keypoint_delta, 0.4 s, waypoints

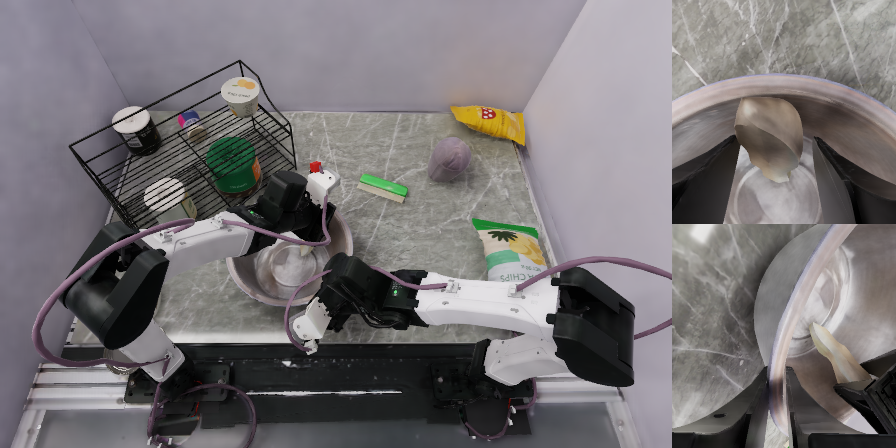R -8 760 291, -61 76 23, -54 -61 58, 15. L -29 762 458, 52 64 57, 75 -2 -66, 60. Camera 861, 2 86 51, 100 -2 0

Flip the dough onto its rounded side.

R500500500495495504504505495 L513481523453563426446569432
